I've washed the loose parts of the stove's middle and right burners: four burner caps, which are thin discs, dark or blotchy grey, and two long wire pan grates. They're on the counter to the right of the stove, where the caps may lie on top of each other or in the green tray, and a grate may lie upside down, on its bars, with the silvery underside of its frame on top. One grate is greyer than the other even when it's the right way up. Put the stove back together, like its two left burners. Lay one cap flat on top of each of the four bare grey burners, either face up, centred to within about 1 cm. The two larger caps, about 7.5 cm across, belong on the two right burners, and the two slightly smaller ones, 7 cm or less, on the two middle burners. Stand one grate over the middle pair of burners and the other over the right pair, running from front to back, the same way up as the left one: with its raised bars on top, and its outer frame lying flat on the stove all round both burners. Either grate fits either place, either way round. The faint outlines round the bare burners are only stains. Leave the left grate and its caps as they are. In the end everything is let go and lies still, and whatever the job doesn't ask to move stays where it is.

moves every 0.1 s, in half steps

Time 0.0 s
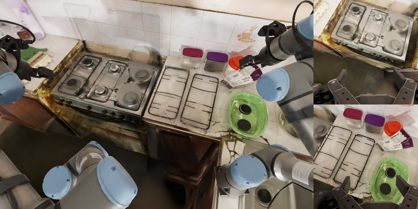C557 R594636384496589546600500508088 L376635370497588547600501505087

R506524505496500498500
R524586519488498494500
R554676526477496488500
R586752512466496487500
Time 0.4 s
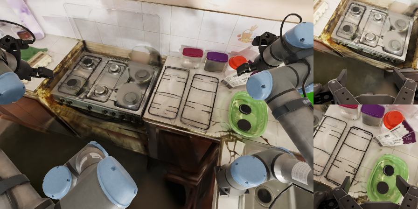C557 R601656387500593538599497510088 L376635370497588547600501505087

R608794474462496492500
R574692470473496495500
R572686438473496500500
R571686415474496502500
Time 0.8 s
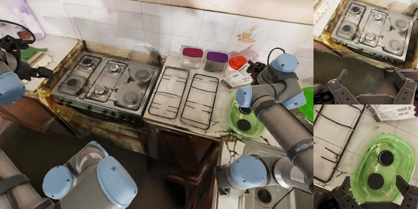C557 R616696380501598519599496513088 L376635370497588547600501505087

R579718381469496504500
R546632411482498504500
R518558455492498503500
R505514489
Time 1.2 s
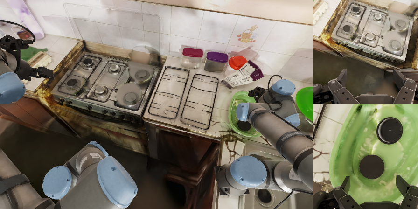C557 R624720366499600508599500515088 L376635370497588547600501505087

hold
hold
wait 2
R500512504
R503546508
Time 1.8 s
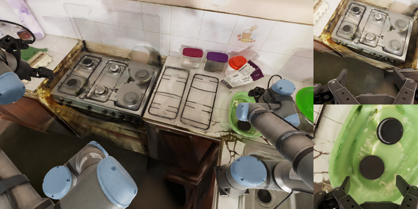C557 R624721366499600508599500515088 L376635370497588547600501505087

R504584509
R506608501
R505600496
R503572490
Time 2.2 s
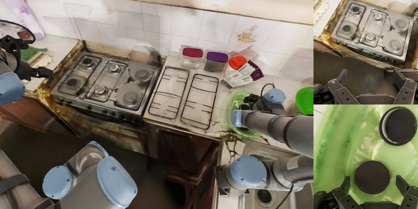C557 R625738367499600508599500515088 L376635370497588547600501505087

R501534494
R500510496
hold
hold
hold
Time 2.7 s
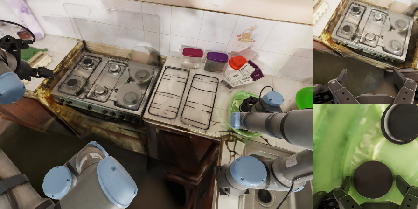C557 R625741366499600508599500515088 L376635370497588547600501505087

R501500498500500500475
R500500500500500500475
R500500500500500500476
R500500500500500500486
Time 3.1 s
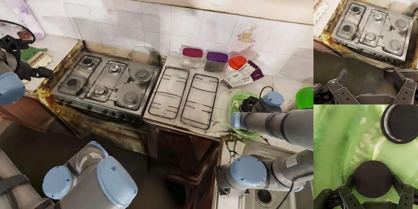C557 R625741366499600508599500515076 L376635370497588547600501505087

R500500500500500500486
R500500500500500500486
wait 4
R496478498
R493458496500498500490
R465436489500488500490
R442434482500478500490
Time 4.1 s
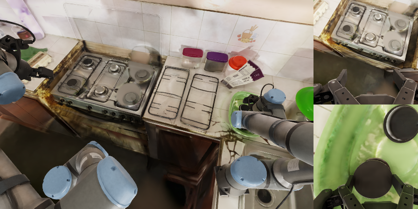C557 R621733365499600508598500519076 L376635370497588547600501505087

R423432474500472500490
R422434469500470500490
R420432468500470500490
R420432468500470500490
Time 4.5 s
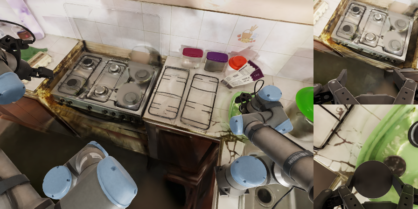C557 R607721359497600507593500537076 L376635370497588547600501505087

R448456483500482500490
R478480495502492501490
hold
hold
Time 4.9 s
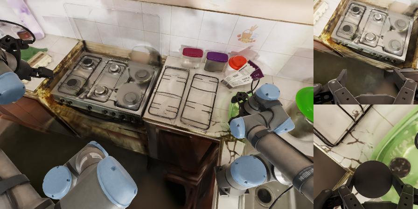C557 R602717357496600507590500543076 L376635370497588547600501505087

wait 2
R496496507
R485488526
R465474556500496500490
R442462587500494500490
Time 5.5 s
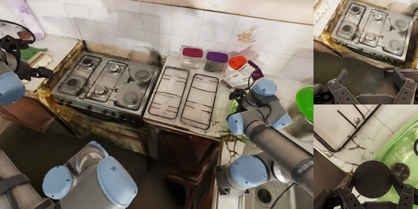C557 R598714364496600507590500544076 L376635370497588547600501505087

R418454613500490500490
R391454633500490500490
R363460648500488500490
R337470657500488500490
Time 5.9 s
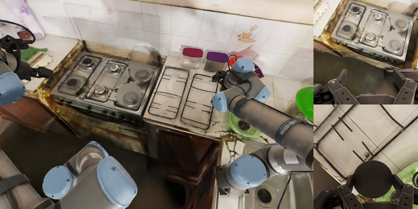C557 R578706388496600507587500550076 L376635370497588547600501505087

R309484658500486500490
R284500654500486500490
R262522641500486500490
R247542622500486500490
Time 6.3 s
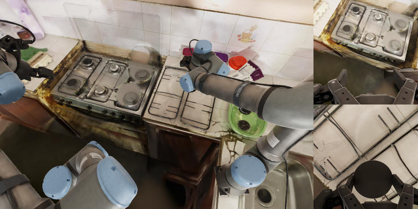C557 R538707415495600506582500557076 L376635370497588547600501505087

R239562598500486500490
R237578574500486500490
R245590549500486500490
R260596525501486498490
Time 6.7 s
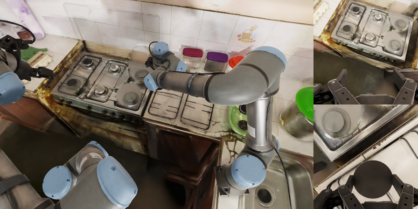C557 R490721428495600506576500565076 L376635370497588547600501505087

R286598505501488498490
R316594491500490500490
R353582485500492500490
R389562484
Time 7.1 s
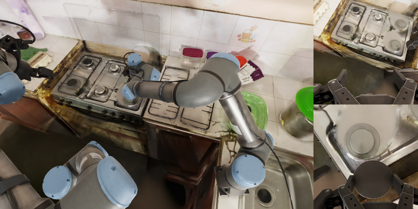C557 R458737427495600506572500569076 L376635370497588547600501505087

R432540488
R471518494
R494506499
hold
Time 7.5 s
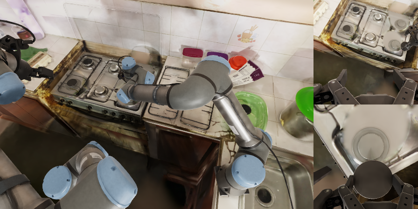C557 R452741426495600506572500570076 L376635370497588547600501505087

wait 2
R485522517
R452574550
R431624577
R440622568
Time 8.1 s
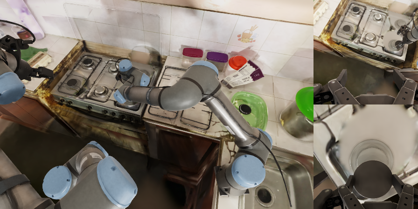C557 R444755435495600506572500570076 L376635370497588547600501505087

R474568534
R494520508
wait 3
R500500500
R500502500
R500504500
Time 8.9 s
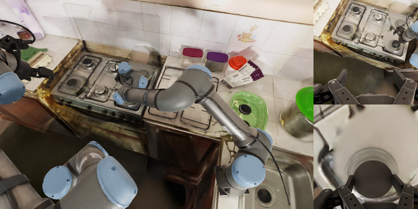C557 R441761438495600506572500570076 L376635370497588547600501505087

R500506500
R500508500
R501510498
R500508500
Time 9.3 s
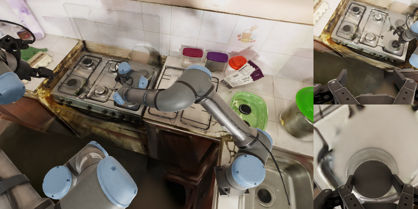C557 R441761438495600506572500570076 L376635370497588547600501505087

R500508500
R501510498
R500508500
R500508500
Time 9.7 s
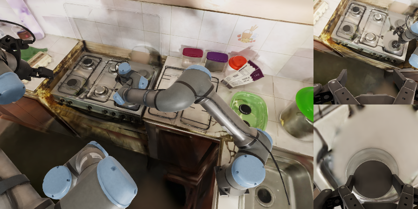C557 R441762438495600506572500570076 L376635370497588547600501505087

R501510498
R500508500
R501510498
R503510499
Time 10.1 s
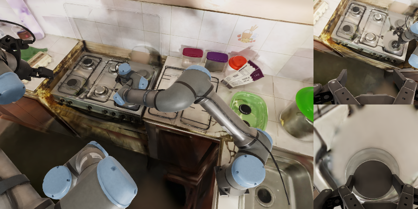C557 R441763438495600506572500570076 L376635370497588547600501505087

R500508500
R501510498
R501512498
R500500500
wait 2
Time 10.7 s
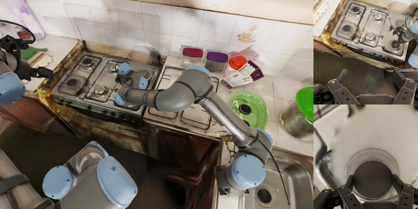C557 R441763438495600506572500570076 L376635370497588547600501505087

hold
hold
R500502500500500500514
R500502500500500500511
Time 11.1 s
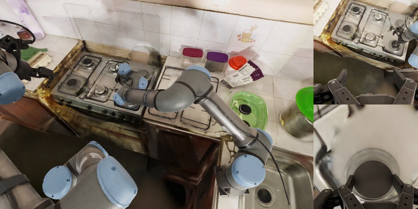C557 R441763438495600506572500570080 L376635370497588547600501505087

R500502500502500501511
hold
R504478497
R504452497
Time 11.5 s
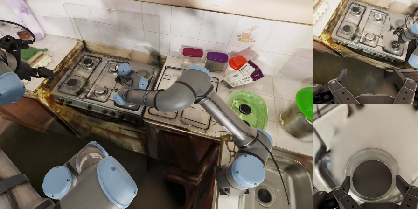C557 R442762438495600506572499570087 L376635370497588547600501505087

R529432488500508500500
R550430481500516500500
R575426471500522500500
R581426469499522502500
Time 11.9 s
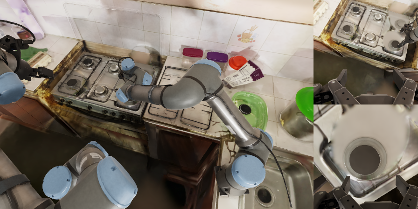C557 R451749434496600506578500563087 L376635370497588547600501505087

R586424468499524502500
R585424470501524503500
R553450480502516501500
R524478492502506501500
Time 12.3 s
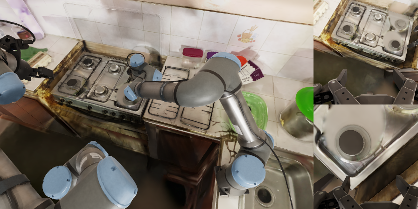C557 R464738429496600507585500552087 L376635370497588547600501505087

hold
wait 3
R518494505
R570480520500502500500
R646458539500506500500
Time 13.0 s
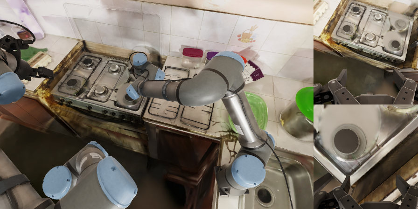C557 R472736431496600507586500552087 L376635370497588547600501505087

R723438547500508500500
R786428534500510500500
R698450516
R725452491500506500500
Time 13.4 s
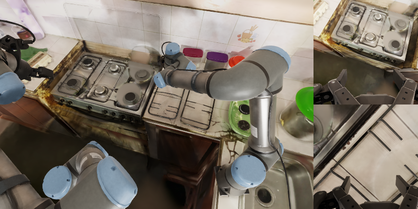C557 R514726436496600507588500547087 L376635370497588547600501505087

R771452462500508500500
R741458464500508500500
R732464432500508500500
R756474391500508500500
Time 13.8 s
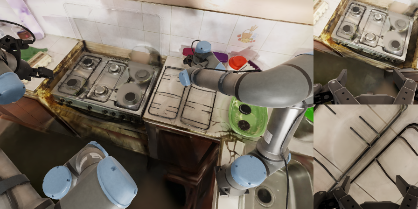C557 R559719427497600507590500543087 L376635370497588547600501505087

R725476399500508500500
R694488379500508500500
R691500346500510500500
R668502361500508500500
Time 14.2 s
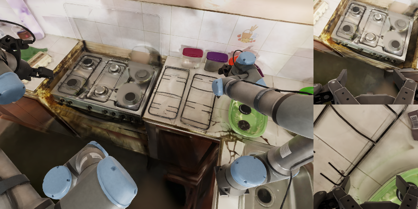C557 R599717401498600507593500538087 L376635370497588547600501505087

R627508367502506501500
R614516356502506501500
R631524315502510501500
R583524360500506500500
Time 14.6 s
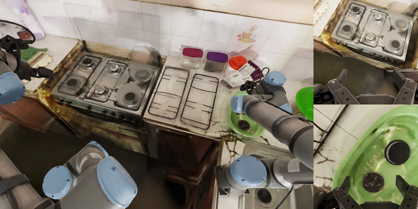C557 R621721374497600507594500533087 L376635370497588547600501505087

R545516413
R519508463
R505502491
hold
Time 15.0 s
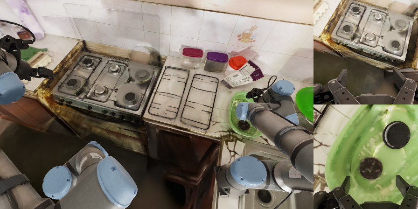C557 R625722366498600507594500533087 L376635370497588547600501505087

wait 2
R499512502
R500542504
R502576505
R502596501
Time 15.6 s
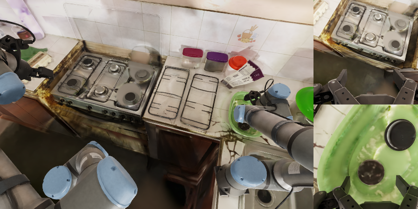C557 R625731367498600507594500533087 L376635370497588547600501505087

R503590495
R502564492
R501528494
R501506498
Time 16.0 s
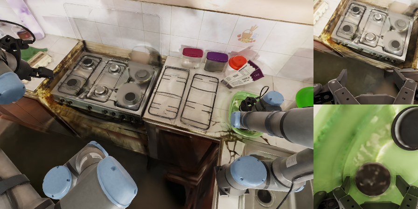C557 R625741366498600507594500533087 L376635370497588547600501505087

hold
hold
hold
R500500500502502501471
R500500500502502501471
